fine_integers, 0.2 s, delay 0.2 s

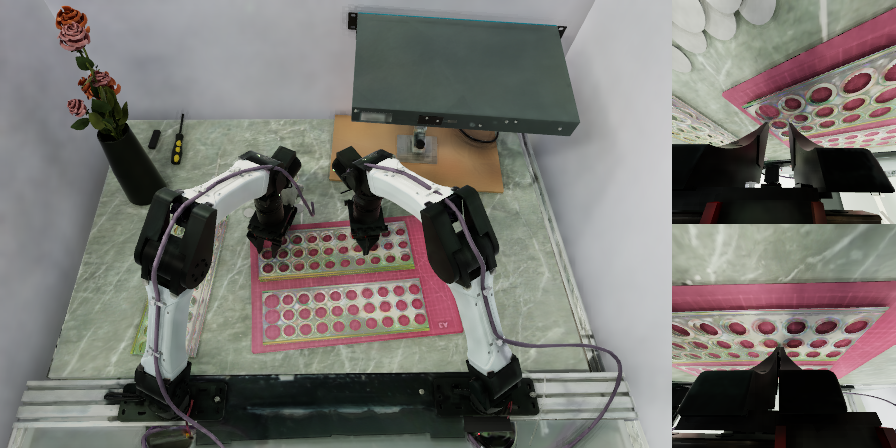R 331 -86 20, -1 -1 -100, 9 -100 1, 0. L 327 138 25, 0 0 -100, -34 -94 0, 30. Camera -170 6 949, 52 -2 -85, -2 -100 1
33115,-8565,1959,31318,1334,-165,0,32706,13816,2487,-30903,5479,51,3043

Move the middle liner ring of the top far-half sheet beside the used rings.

32922,-8752,1659,31323,1406,-223,0,35654,14661,6337,-30969,5112,-1194,1970
